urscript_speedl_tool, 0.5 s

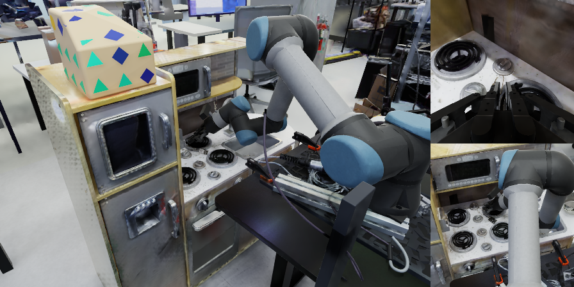R -102 652 1100, -74 66 15, 16 -4 99, 11. Camera 703, 0 52 85, 100 0 0

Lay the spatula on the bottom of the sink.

speedl(in_tool([0.018, 0.002, 0.075, -0.04, -0.05, 0.00]), a=5)
rq_move(222)
